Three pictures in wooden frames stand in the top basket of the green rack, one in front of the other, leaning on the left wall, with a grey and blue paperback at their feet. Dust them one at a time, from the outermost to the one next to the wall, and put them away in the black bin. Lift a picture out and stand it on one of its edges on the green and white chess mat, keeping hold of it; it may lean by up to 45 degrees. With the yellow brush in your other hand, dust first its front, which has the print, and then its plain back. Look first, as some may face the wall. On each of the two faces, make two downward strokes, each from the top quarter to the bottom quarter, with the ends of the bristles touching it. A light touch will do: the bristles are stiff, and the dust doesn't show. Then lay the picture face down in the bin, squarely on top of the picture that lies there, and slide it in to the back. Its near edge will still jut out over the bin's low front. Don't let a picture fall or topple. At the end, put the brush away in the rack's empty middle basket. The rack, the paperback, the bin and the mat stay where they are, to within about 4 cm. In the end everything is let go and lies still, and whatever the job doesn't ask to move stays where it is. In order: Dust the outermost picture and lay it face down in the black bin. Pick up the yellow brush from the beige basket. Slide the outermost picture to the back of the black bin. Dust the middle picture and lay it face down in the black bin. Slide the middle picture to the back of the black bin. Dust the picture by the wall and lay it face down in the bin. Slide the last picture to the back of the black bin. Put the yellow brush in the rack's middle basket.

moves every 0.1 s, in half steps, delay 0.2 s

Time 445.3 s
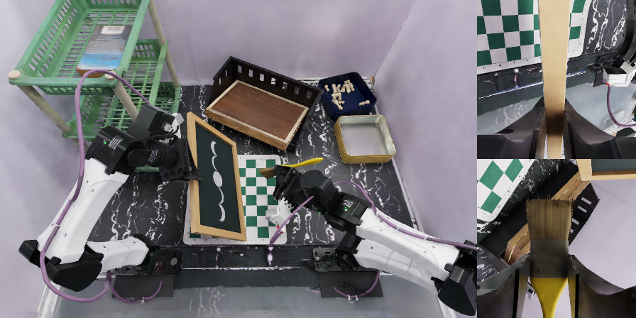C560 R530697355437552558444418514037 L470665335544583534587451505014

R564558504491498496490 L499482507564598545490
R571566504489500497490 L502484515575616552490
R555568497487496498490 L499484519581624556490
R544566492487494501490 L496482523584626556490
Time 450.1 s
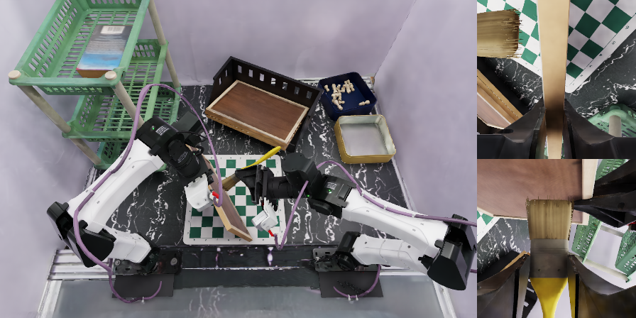C560 R497680340410543511457410497037 L473684345534594497415529456014

L499506494
L499506494
R478504522500506504490 L499506494
R453506540501512511490 L499506494
R457504538501512511490 L499506494
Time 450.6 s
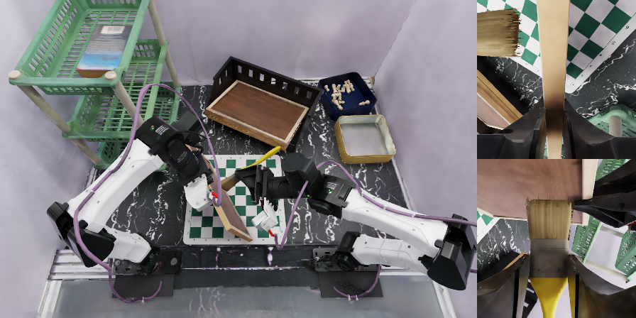C560 R497680340410543511457410498037 L473684345534594497415529456014

R467492502504506511490 L499506494
R478474464508498514490 L499506494
R489482460511496517490 L499506494
R502500471510498515490 L500506496
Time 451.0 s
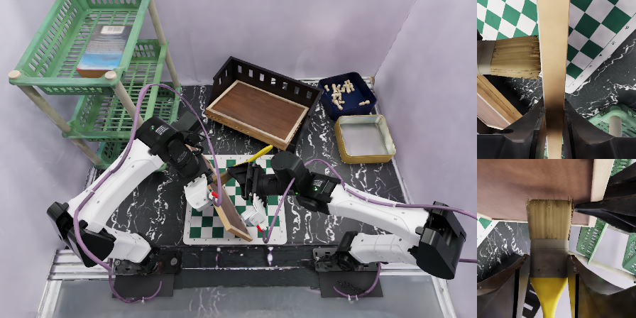C560 R491683343409540513459409499037 L473684345534594497415529456014

R515536473508494514490 L500506496
R523564476506494511490 L500504496
R522566478504494507490 L500504496
R525576479503494505490 L500504496
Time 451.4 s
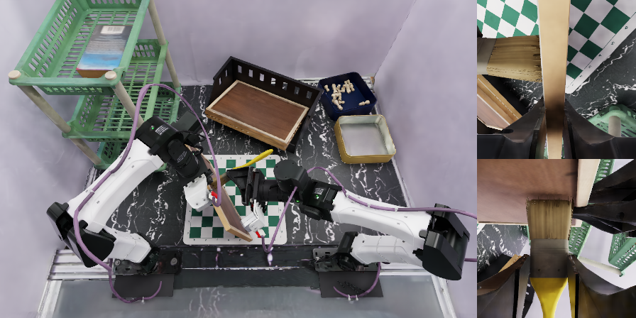C560 R492686340407532516467406495037 L473684345534594497415529456014

R527580483503494505490 L501504497
R529580482502494504490 L501504497
R529580482504494507490 L503504496
R527568483506494515490 L503504496
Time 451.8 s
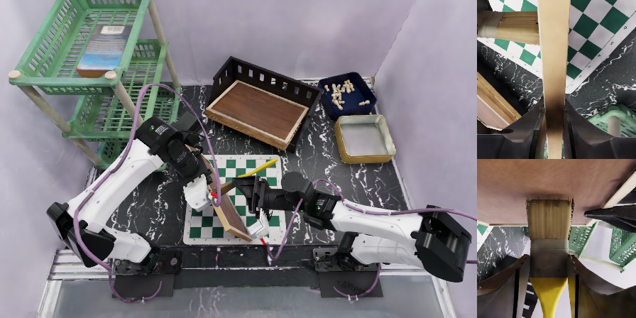C560 R496696339406529516470405493037 L473684345533594496415528456014

R532576483502496515490 L503504496
R534586479497496511490 L503504496
R530574479494496510490 L504504498
R526570477489496504490 L504504498
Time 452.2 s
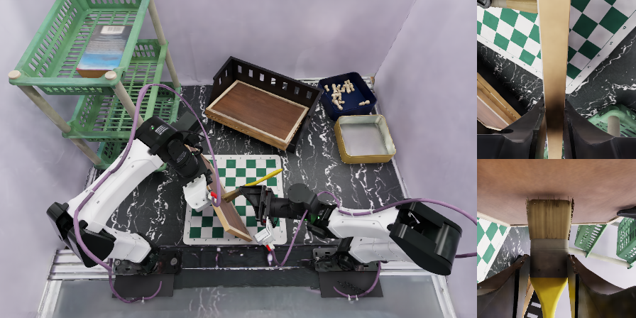C560 R500707339405525517473404493037 L472684345533594496415528456014

R527576474484494495490 L504504498
R529584470480494488490 L504504498
R525572470482492487490 L504504498
R533544482484492488490 L504504498
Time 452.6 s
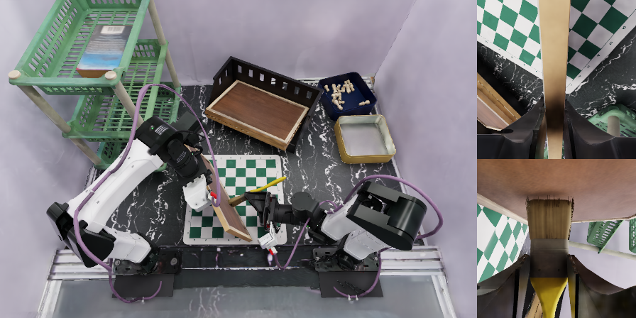C560 R504718339405526519474404498037 L472684345533594496415528456014

R542512493489490492490 L504504498
R529484507491490491490 L504504498
R513468520493492488490 L504504498
R493470520493490483490 L504504498
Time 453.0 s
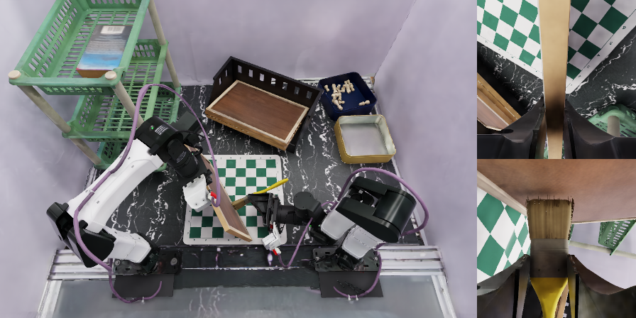C560 R507716341405525517475403500037 L472684345533594496415528456014

R481472527493492479490 L504504498
R482486530489496476490 L504504498
R486496528488498475490 L504504498
R482484530490498478490 L504504498
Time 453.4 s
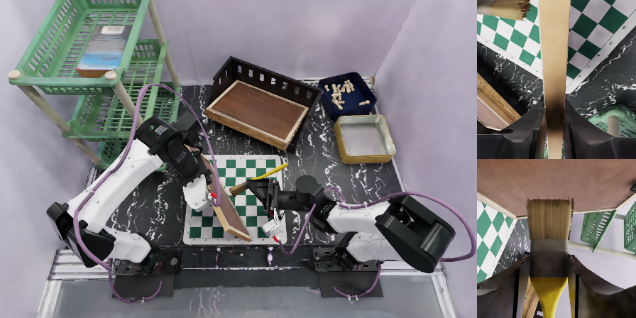C560 R503704346404525514475403497037 L472684345533594496415528456014

R479472532494498481490 L504504498
R478468530498498483490 L504504498
R471468530498498483490 L504504498
R466476530495498482490 L504504498
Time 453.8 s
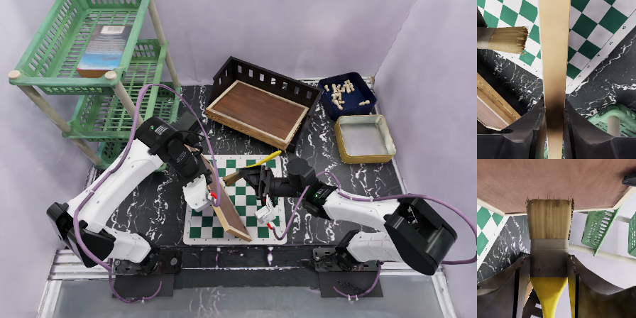C560 R497693353405529513471404497037 L472684345533594496415528456014

R465482528494500481490 L504504498
R461478528495500482490 L504504498
R460474527498500483490 L504504498
R456476524498500483490 L504504498
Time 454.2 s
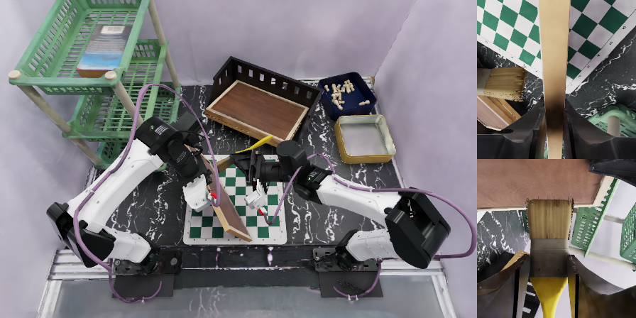C560 R490685360406531513468405498037 L472684345533594496415528456014

R454484516498502485490 L504504498
R454492512498506485490 L504504498
R465508483500504488490 L504504498
R478516460502500492490 L504504498
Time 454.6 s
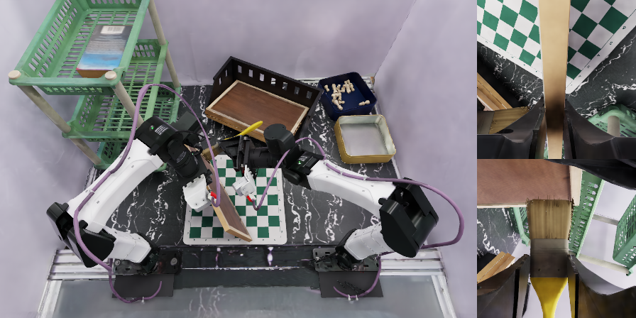C560 R483678363406533513467406497037 L472684345533594496415528456014

R497528461503500496490 L504504498
R511534474505500502490 L504504498
R525560479 L504504498
R532580480504500503490 L504504498
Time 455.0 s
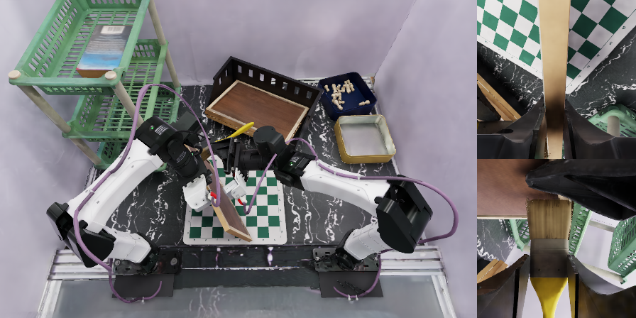C560 R479679360407533513466406495037 L472684344533594496415528456014

R531572481 L504504498
R533578482 L504504500
R532576483503496501490 L504502500
R532580483 L506502499
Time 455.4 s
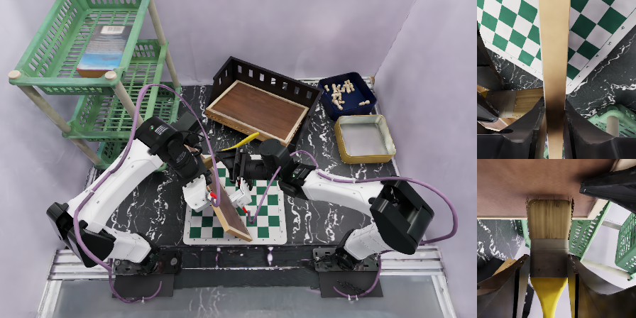C560 R483689359406532515467406494037 L472684344533594496415528456015

R535594481502496504490 L506502499
R536598482503496505490 L507502501
R527574483503496505490 L507502501
R525572479497496504490 L507502501
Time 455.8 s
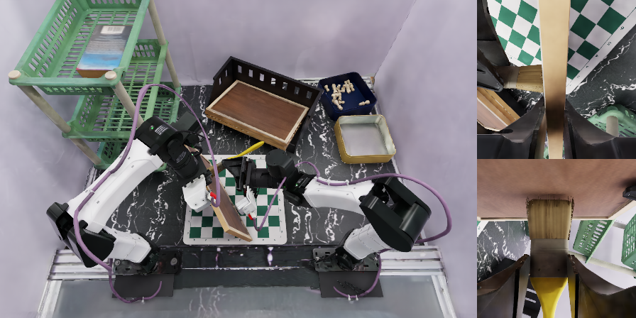C560 R489703358406530516469405493037 L472684344533594496415528456015

R523566480494496506490 L507502501
R528572480492498507490 L507502501
R532594475483498498490 L507502501
R532598471478498494490 L507502501
